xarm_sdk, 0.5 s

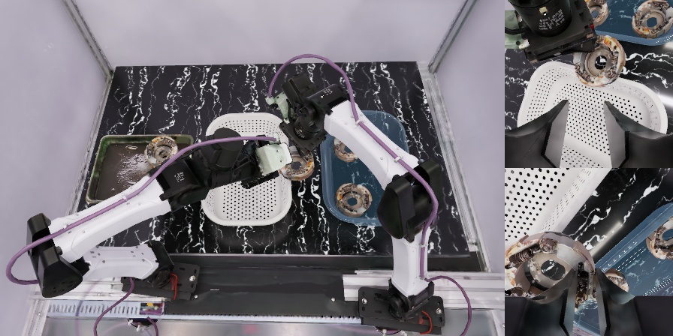R 338 -37 161, 24 21 -95, 75 -66 5, 20. L 240 49 257, 57 -67 -47, -82 -43 -38, 41. Camera -161 -2 973, 47 10 -88, 13 -99 -4
right.set_servo_cartesian([338.1, -36.6, 161.0, 177.0, -18.4, 49.3])
right.set_gripper_position(201)
left.set_servo_cartesian([240.4, 49.5, 257.2, -141.1, -52.5, -94.7])
left.set_gripper_position(402)

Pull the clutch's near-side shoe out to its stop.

right.set_servo_cartesian([336.7, -25.9, 193.8, 178.9, -23.1, 50.2])
right.set_gripper_position(0)
left.set_servo_cartesian([246.7, 6.2, 234.6, -142.5, -53.7, -92.3])
left.set_gripper_position(409)
